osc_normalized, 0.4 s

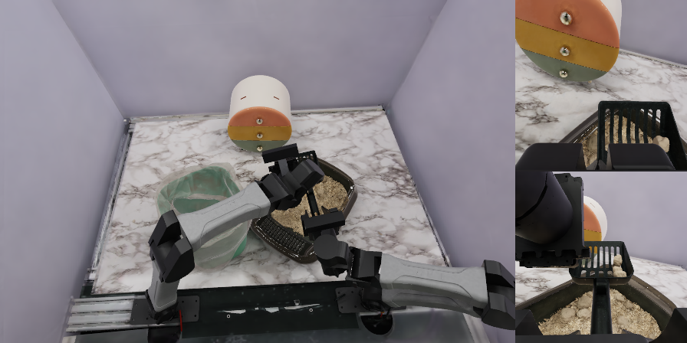R 218 -148 166, 98 8 -15, 11 -98 17, 45. L 323 -85 182, 83 -8 -55, 7 -97 24, 0. Camera -115 25 925, 54 -1 -84, -5 -100 -1

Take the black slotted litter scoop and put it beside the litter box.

[-0.002, -0.004, 0.001, 0.003, -0.007, 0.006, 1.00, -0.002, -0.004, 0.011, -0.004, -0.002, -0.004, 1.00]
